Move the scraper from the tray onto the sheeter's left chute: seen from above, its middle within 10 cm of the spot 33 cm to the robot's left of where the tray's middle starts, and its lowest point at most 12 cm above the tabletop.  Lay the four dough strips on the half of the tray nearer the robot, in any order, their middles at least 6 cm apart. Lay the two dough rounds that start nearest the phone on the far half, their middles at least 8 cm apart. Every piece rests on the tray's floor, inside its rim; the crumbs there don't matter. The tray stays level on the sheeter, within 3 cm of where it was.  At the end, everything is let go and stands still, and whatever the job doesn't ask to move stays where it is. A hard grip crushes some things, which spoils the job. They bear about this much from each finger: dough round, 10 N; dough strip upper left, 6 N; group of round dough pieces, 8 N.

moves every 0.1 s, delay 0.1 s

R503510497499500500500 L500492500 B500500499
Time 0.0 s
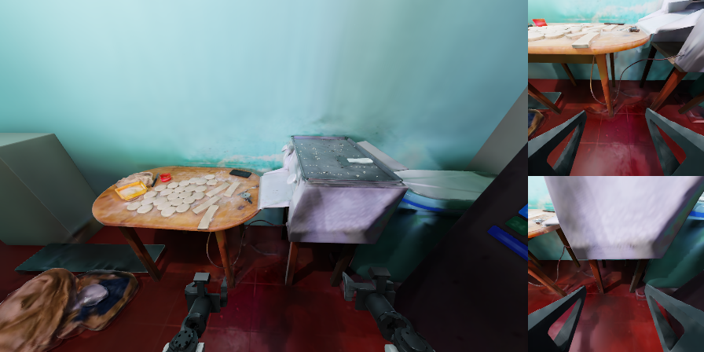C530 R583645328505536593600499495089e570651172 L456661333502536593600500498089e459651174 E500531

R506524493497500500500 L498482500499500500500
R509532491496500500500 L498475500498500500500
R510540487494500500500 L498471501
R510540487495499501500 L498472501499500501500
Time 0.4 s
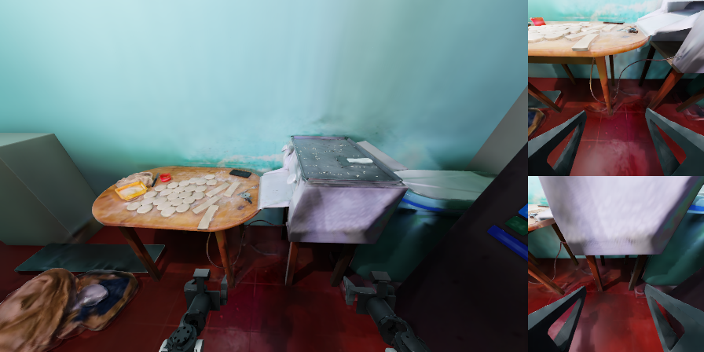C530 R586651327506538592600499494089e571650170 L457656333503539592600499497089e459651176 E500531

R509539488495499501500e510493488 L497474500498499501500e489503509
R511539487494500500500 L497472501498499501500e488504511
R511537486493500500500 L497472501498500501500
R511536484493500500500 L498472501498500500500
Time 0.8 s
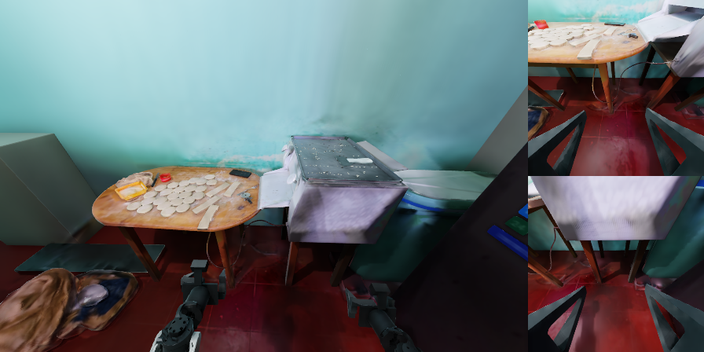C530 R590666322506545589600499494089e574648166 L457645333502543590600500498089e457653180 E500531

R510537483493499500500 L498472501498500500500
R509537480493499501500 L498472501498500500500
R510535479493500501500 L497472501498500500500
R510533477492500500500 L497472501497500501500
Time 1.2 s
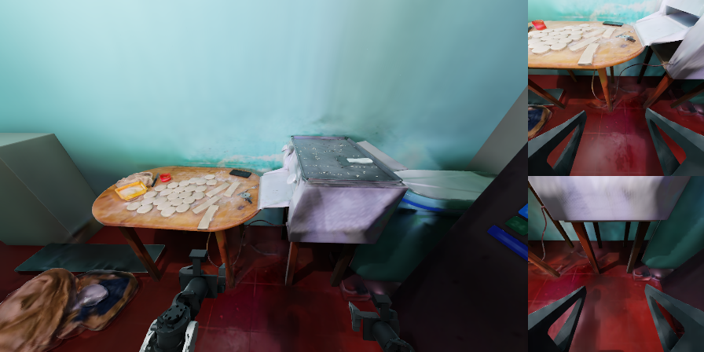C530 R594679316505553585600499494089e576646163 L457636333503548588600499497089e453654186 E500531

R509533476492499500500 L497472501497499501500e381485526
R510532473492499500500 L496471499495500503500e362477534
R510531471492499501500 L497467498493501503500e357468545
R509529469491500501500 L498461497492501503500e359462556
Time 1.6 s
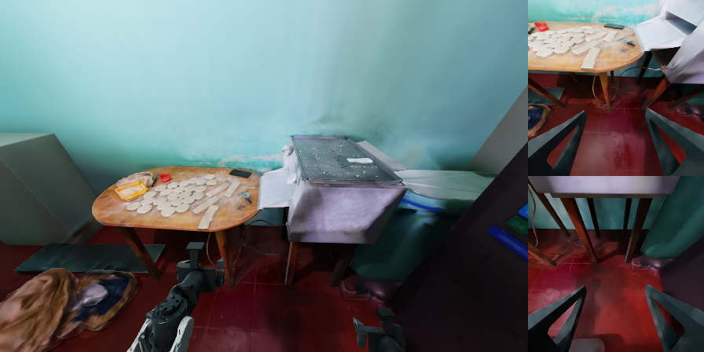C530 R597689308504561579600499495089e578643158 L457631334503548588600497498089e438654192 E500531

R509528469491500500500 L498457497490501503500e365457564
R508526467492500501500 L497456495489501503500e374455570
R509525466492499501500 L497453495488501504500e398451561
R509523464491500500500 L497451494488501505500e416444551
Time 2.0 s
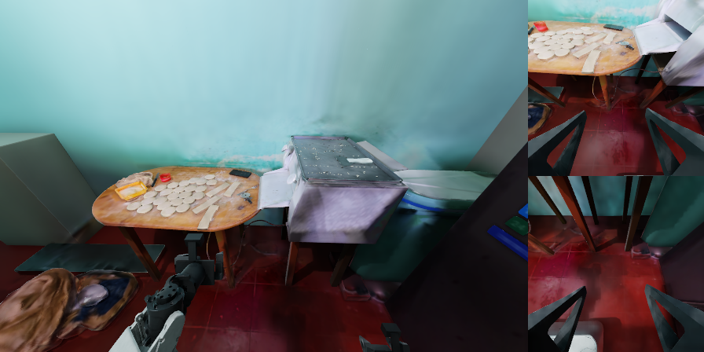C530 R600697299504568574600499495089e579639154 L457624334504551586600496498089e421649200 E500531

R508518463491500500500e497464489 L496451494491503504500e433440540
R505508476495500501500 L497463495491501505500e457447524
R504505476495500501500 L497469497494501504500e474454513
R502503481496500501500 L499477500496500502500
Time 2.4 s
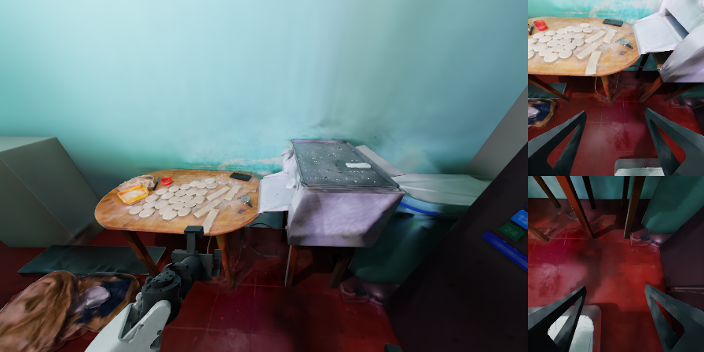C531 R600711282505575566600499493089e573633147 L455616332506560580600499494089e399638210 E500531

R503505476495499500500 L498478500496499501500
R504507469493499500500 L498476499498500500500
R503504476495500500500e493469500 L499478499496499501500
R505503474495500500500e493468499 L499478500498500500500
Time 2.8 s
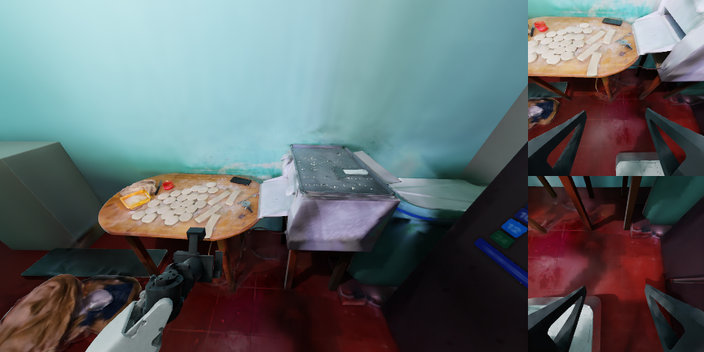C531 R603724276503579561600498497089e578634147 L455620329503562578600499496089e401638207 E500531

R502501481496500501500 L499483500496498501500
R501502475495500501500 L499478500496498501500
R504502469494500501500 L499474499497501499500
R501500476496500501500 L499478499496499500500
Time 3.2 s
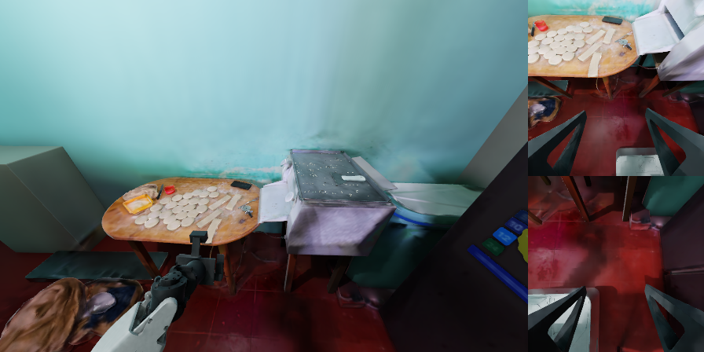C531 R606736268503582557600499496089e580636147 L457627327504565576600499496089e403640204 E500531

R502501474495500500500 L497477500498499501500
R501499481496499500500 L498483501497498502500
R503499476496499501500 L501479499496499501500
R505499470495500500500e496470502 L499475500498500499500
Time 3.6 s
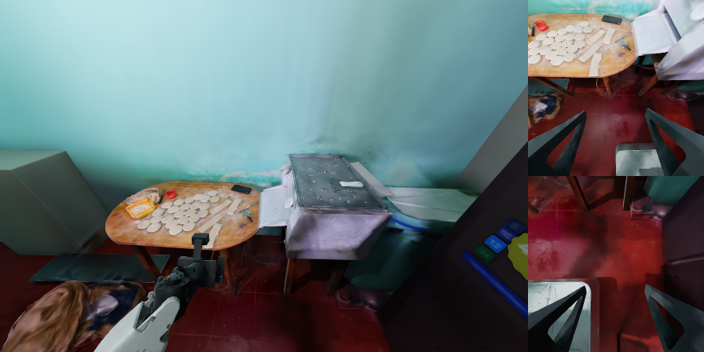C531 R605749260502586552600500497089e578636149 L456632329503568573600499496089e401639206 E500531

R504499476496500500500e494472505 L498478500497499500500
R502499474496500501500 L498476500496498501500
R500501468494500502500 L498474500498500500500
R499498476496500501500 L499479500497499501500
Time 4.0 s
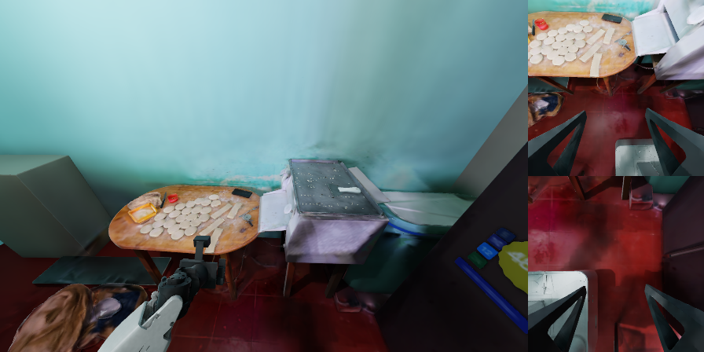C532 R608759250503589546600499496089e579637150 L457634328504570571600499496089e402639205 E500531

R501498475496500500500 L499477500496499502500
R502500469496500500500 L498474500498500500500
R501498476497500501500 L498477500497499501500
R502499472496499501500 L498477500496498501500
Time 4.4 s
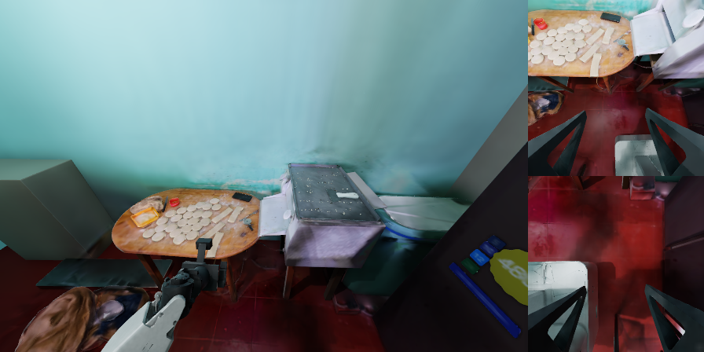C531 R607771243502591542600499497089e578640154 L455639329504572569600498496089e401639205 E500531

R501497483 L498483500497498501500
R503497481498500500500 L499479500497499501500
R503497479497500500500 L500479499
R502498477497499500500 L499478500
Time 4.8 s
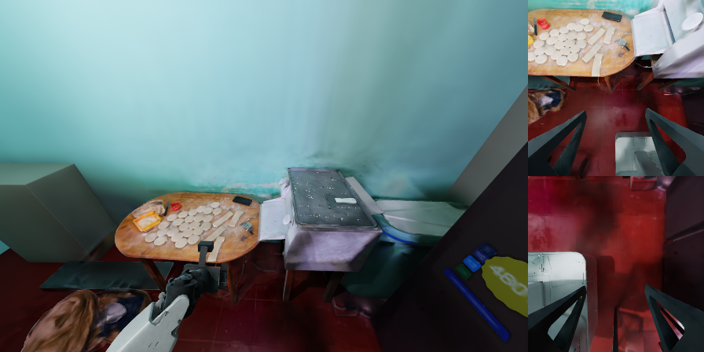C531 R609779236502592539600499498089e580639161 L456640329503575566600499498089e403636205 E500531

R502497478497499500500 L498480500499499501500
R502499481e500483515 L498483500e501476500
R501499483 L499484500498499501500
R500496490499500501500 L499485500
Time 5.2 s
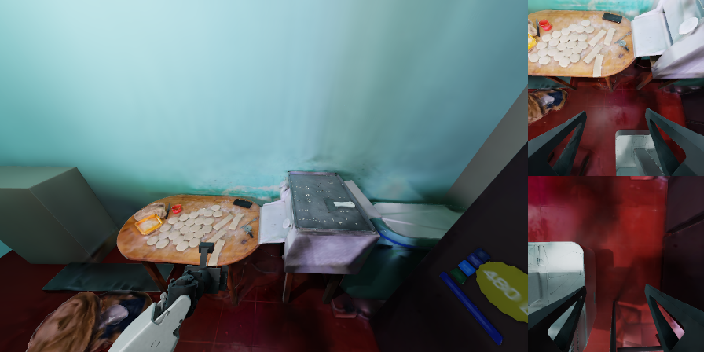C532 R609792224503593536600498497089e578646160 L455647326502576565600500497089e401641203 E500531

R498495493e500490505 L499488500e499487501
R499498492 L499490501
R499500488 L499490501
R499501487499500501500 L499489500499500500500
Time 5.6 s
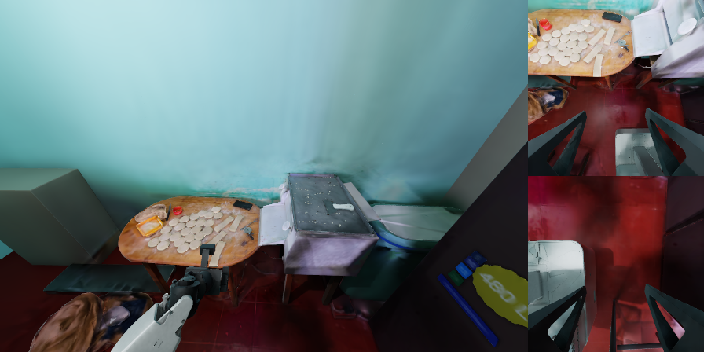C531 R609799223502593536600499497089e579651163 L455652325502576565600499497089e402645201 E500531

R500499487 L498487500
R500498493 L498491500
R499499494 L498495501
R499499494 L498495500
